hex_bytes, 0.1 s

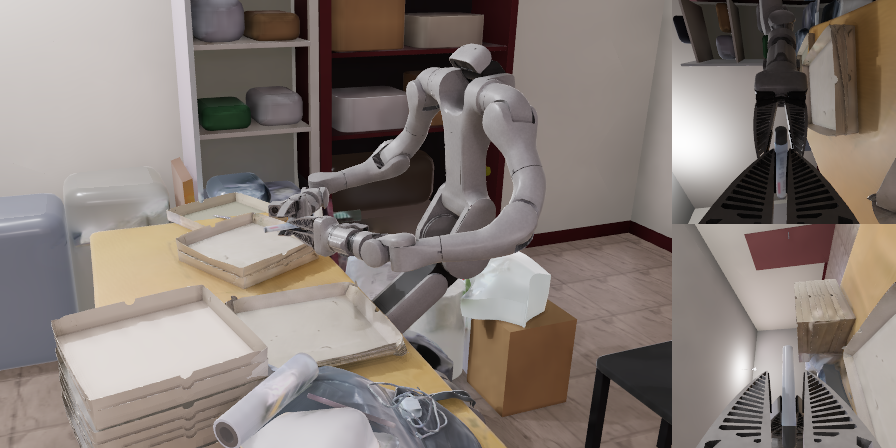R -150 664 1813, -23 -8 -97, 3 100 -9, 43. L -114 664 1796, -68 9 73, 3 100 -9, 14. Camera 919, 0 34 94, 100 0 0

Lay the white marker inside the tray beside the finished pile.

7FE800840800800800A79800800800800800800FFF
